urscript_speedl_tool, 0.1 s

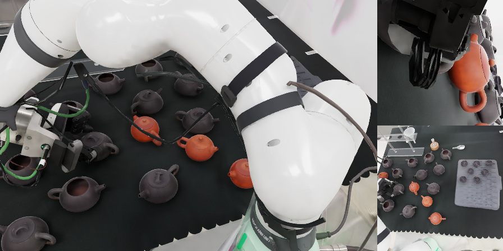R -233 675 623, 71 59 37, -46 -1 89, 66, tips -12 -84 261, -13 10 267, -38 -48 187, -55 -49 184, -73 -50 175. Camera 724, 2 70 71, 100 -4 0

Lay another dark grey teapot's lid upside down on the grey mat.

speedl(in_tool([0.002, 0.000, -0.003, 0.00, 0.00, 0.00]), a=5)
rq_move(60)
set_thumb([0.000, 0.000, 0.000])
set_index([0.000, 0.000, 0.000])
set_middle([0.000, 0.000, 0.000])
set_ring([0.000, 0.000, 0.000])
set_little([0.000, 0.000, 0.000])
